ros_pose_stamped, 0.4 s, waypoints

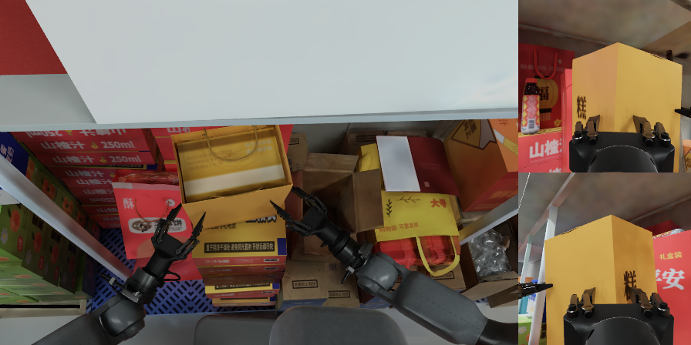R 452 4 90, 52 81 27, 83 -56 9, 57. L 402 211 88, 85 -47 24, -46 -88 -8, 59. Camera 33 57 1077, 43 0 -90, 4 -100 2
right_pose: {position: {x: 0.4518, y: 0.0040, z: 0.0897}, orientation: {x: -0.517, y: -0.314, z: -0.715, w: 0.351}}
right_gripper: {position: 0.0568}
left_pose: {position: {x: 0.4020, y: 0.2106, z: 0.0884}, orientation: {x: 0.590, y: -0.175, z: 0.771, w: 0.166}}
left_gripper: {position: 0.0587}

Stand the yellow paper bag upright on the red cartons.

right_pose: {position: {x: 0.4655, y: 0.0161, z: 0.0872}, orientation: {x: -0.524, y: -0.304, z: -0.698, w: 0.382}}
right_gripper: {position: 0.0561}
left_pose: {position: {x: 0.4181, y: 0.2046, z: 0.0874}, orientation: {x: 0.605, y: -0.172, z: 0.753, w: 0.194}}
left_gripper: {position: 0.0553}
